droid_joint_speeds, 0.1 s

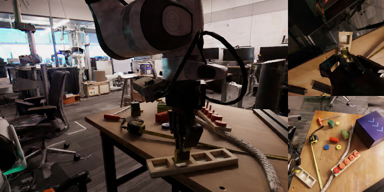R joints 14 -8 -26 -159 -14 151 28, 375 -75 39, 0 -1 -100, 48 88 -1, 15. Camera 64 -311 258, 63 75 -22, 76 -65 -3

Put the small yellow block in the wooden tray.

[0.02, 0.10, -0.01, 0.00, 0.06, 0.11, -0.04, 1.00]
